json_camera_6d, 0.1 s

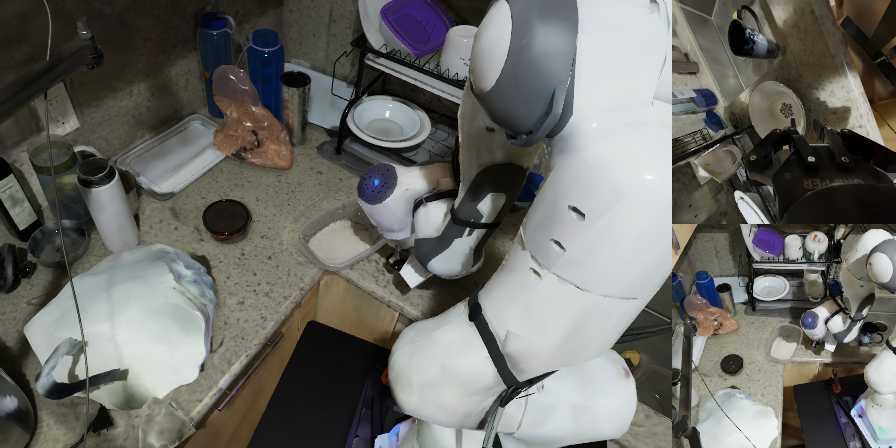R 192 74 1003, 38 39 84, -80 60 8, 37. Camera 855, 9 -65 -76
{"arm": {"position": [0.192, 0.074, 1.003], "rotation": [0.472, 0.697, -0.539, -0.797, 0.599, 0.078], "gripper": 0.037}}

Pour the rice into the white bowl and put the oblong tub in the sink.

{"arm": {"position": [0.162, 0.046, 0.966], "rotation": [0.420, 0.720, -0.552, -0.825, 0.556, 0.098], "gripper": 0.037}}
